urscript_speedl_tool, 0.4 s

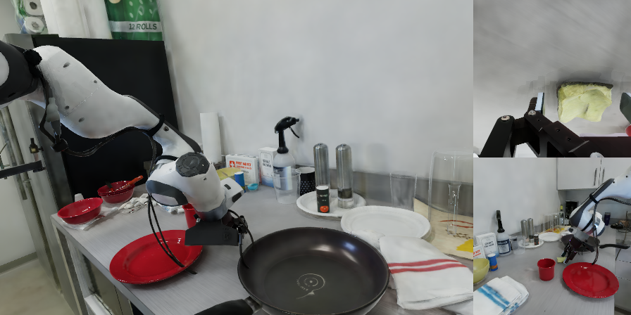R -81 426 772, 11 84 53, -98 0 21, 78. Camera 441, -3 23 97, 99 12 0

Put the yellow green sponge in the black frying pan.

speedl(in_tool([0.000, -0.001, 0.000, 0.00, 0.00, 0.00]), a=5)
rq_move(112)
